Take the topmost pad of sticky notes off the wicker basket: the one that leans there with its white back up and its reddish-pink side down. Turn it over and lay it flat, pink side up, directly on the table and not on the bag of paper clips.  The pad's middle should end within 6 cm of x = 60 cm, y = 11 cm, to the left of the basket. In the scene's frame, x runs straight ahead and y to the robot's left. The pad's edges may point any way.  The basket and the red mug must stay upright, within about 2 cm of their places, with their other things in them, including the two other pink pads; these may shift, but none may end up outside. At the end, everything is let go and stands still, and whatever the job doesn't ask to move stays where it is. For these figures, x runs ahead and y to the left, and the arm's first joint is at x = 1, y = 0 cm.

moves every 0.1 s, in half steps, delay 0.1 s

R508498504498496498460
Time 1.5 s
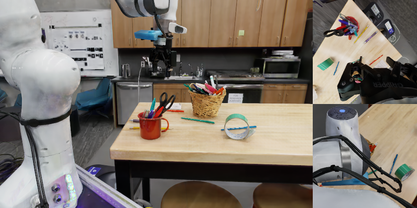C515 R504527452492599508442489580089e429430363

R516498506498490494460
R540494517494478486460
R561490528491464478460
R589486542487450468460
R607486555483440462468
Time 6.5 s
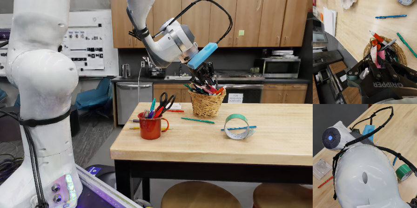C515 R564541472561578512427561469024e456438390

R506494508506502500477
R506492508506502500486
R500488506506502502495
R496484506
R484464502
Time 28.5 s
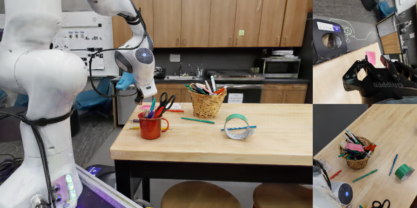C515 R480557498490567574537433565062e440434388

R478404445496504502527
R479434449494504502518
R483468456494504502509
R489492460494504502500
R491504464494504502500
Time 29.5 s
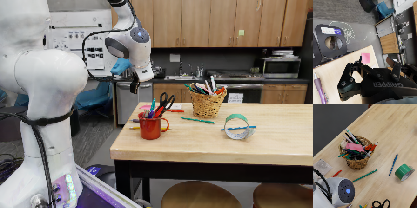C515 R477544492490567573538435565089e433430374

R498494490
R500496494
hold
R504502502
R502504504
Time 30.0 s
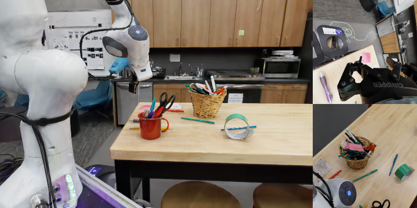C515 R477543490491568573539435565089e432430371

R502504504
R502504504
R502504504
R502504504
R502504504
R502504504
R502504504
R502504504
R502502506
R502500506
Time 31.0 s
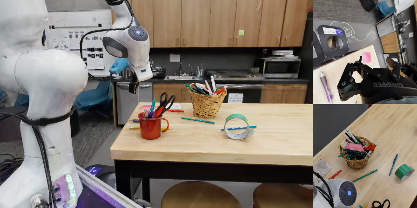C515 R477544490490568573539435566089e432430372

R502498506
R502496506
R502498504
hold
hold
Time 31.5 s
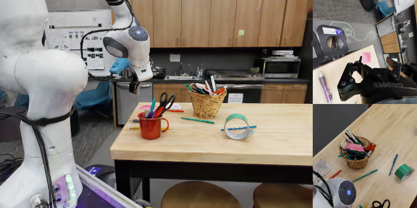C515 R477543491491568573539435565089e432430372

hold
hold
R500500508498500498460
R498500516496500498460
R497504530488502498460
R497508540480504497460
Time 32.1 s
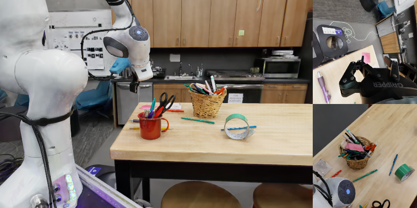C515 R477543492490568572537435566068e433430374

R497514548472506499460
R495516554468508499468
R497518554466512499477
R499518550466512497487
R501520548468514497500
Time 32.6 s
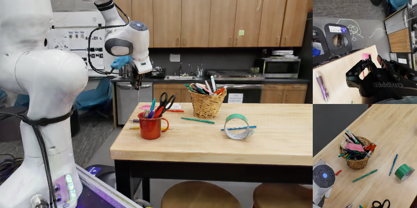C515 R476545500492582557537449578026e435432381

R503520544468514497500
R505524544464514499500
R503528546458514501500
R501544552446516501500
R502558558436518500500
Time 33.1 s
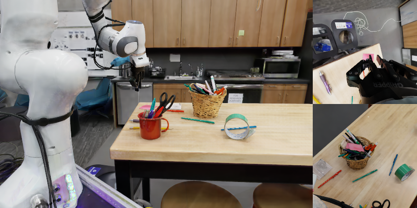C515 R474550507497593535539468586027e439435391

R506582556434518498500
R509602554436518498500
R507608544456514499500
R507604536474510499500
R505578524486508498500
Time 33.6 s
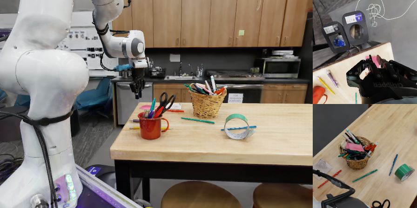C515 R475568514499600503545497589027e445445409

R504552512492506498500
R502518510496504498500
R498498508
R498492506
R496492504
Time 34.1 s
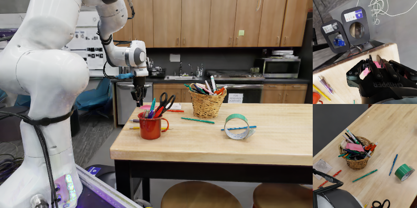C515 R476575515500600500546500589027e447450416

R496492504
R496492504
R496494502
R496496500
R498498498
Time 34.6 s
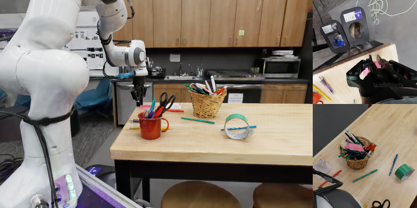C515 R475574516500600501547499588027e446450416

R500498496
R500498496
hold
hold
hold
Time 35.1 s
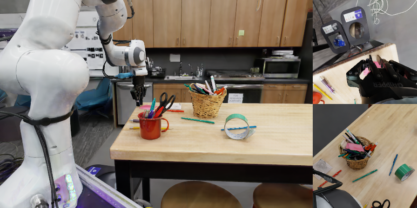C515 R475574515500600500547500588027e446450416

R500502498
R502506498
R502510498
R502514498
R502516498
R502518500
R502518500
R502520500
R504524500
R500500500
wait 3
R504500498
R508500496
R512500494
R516500492
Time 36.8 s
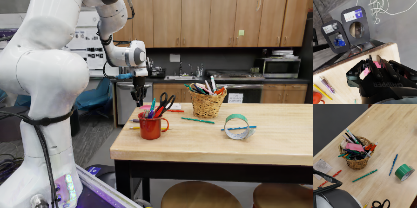C515 R476575515500600499548501588027e447451416

R518500491
R518500489
R518500489
R516500488
R514500488
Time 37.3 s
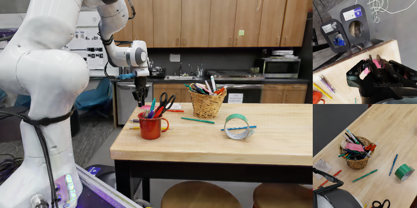C515 R478575514501600499549500587027e447451416

R512500488
R506490492
R500480494
R496450492502498502540
R490420490502498502540
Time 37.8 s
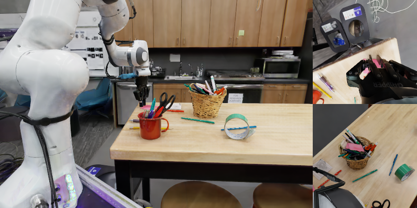C515 R480574514501600499548500588029e447449414

R487382480500498502540
R485356472500498502540
R481356465500498504540
R479366461502498504534
R479402463502498504525
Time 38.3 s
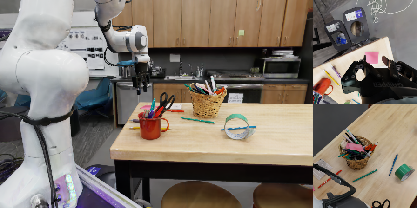C515 R480552511502600499548500588073e444443407

R479436467500498504516
R481470473500498506507
R483492480500496506500
R484502486500496506500
R484504488500498506500
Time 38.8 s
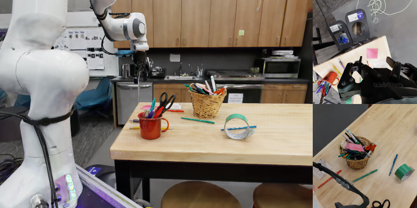C515 R479544509502600499548499588089e442439401

R486500490
R486500492
R488498492
R492496492
R494496494
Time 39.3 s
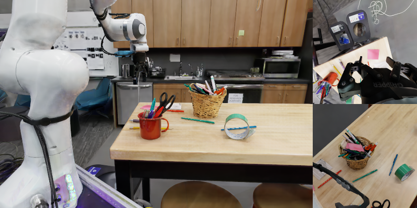C515 R477544508500600499548501588089e442439400

R496496496
hold
hold
hold
hold
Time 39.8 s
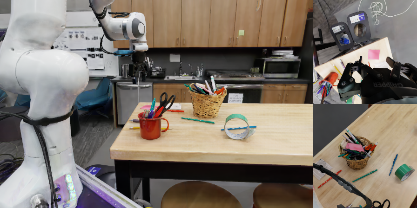C515 R477543507500600500547501588089e442438399

hold
hold
hold
hold
hold
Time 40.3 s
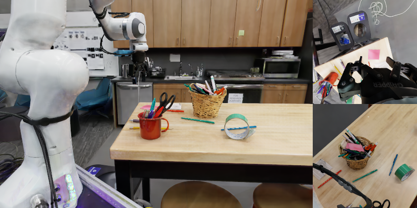C515 R477543507500600500547501588089e442438399

hold
hold
hold
hold
hold
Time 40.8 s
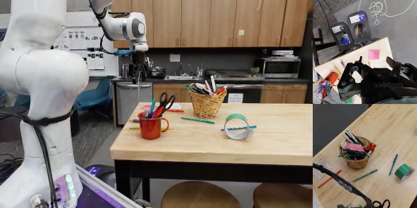C515 R477543507500600500547501588089e442438399

hold
hold
hold
hold
hold
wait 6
done
